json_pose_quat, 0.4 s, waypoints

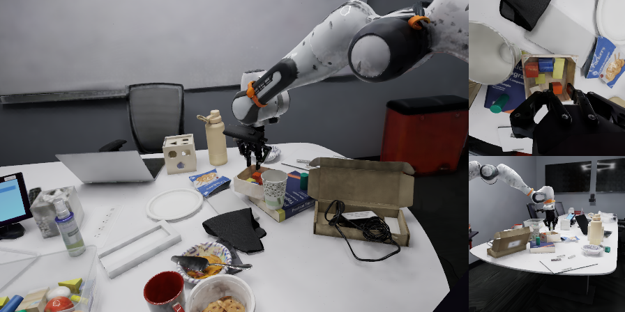R 786 28 136, 10 0 -100, 94 33 9, 38. Camera 21 593 607, 77 -49 -41, -56 -82 -8
{"arm": {"position": [0.786, 0.028, 0.136], "rotation": [0.039, 0.578, 0.815, 0.028], "gripper": 0.038}}

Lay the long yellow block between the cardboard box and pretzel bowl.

{"arm": {"position": [0.796, 0.036, 0.096], "rotation": [0.025, 0.600, 0.799, 0.032], "gripper": 0.037}}
